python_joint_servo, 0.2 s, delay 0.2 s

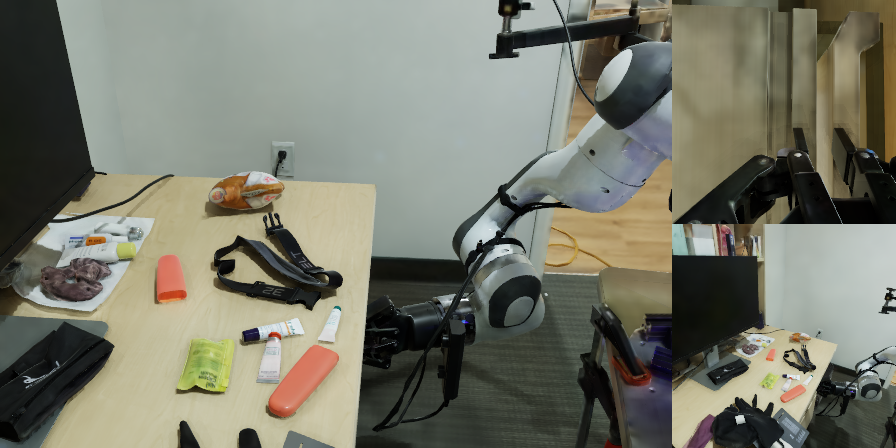R joints -81 100 27 -74 61 110 -73, 498 -289 -107, 88 48 1, -1 -1 100, 24. Camera 315 563 631, 18 -84 -51, -98 -21 0
arm.servo_j([-1.422, 1.737, 0.472, -1.296, 1.070, 1.926, -1.271])
arm.gripper.move(0.024)

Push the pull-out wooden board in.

arm.servo_j([-1.350, 1.718, 0.435, -1.274, 1.137, 1.907, -1.273])
